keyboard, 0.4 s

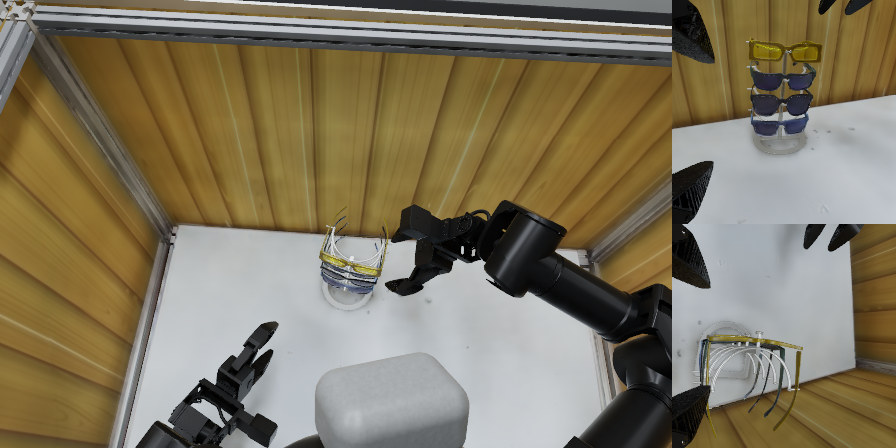R 122 989 404, -57 81 13, 17 -4 98, 92. L -113 1086 276, 51 42 75, -18 91 -38, 92. Camera 1270, 1 89 45, 100 -1 0

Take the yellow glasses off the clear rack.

R> d1 f1 s1
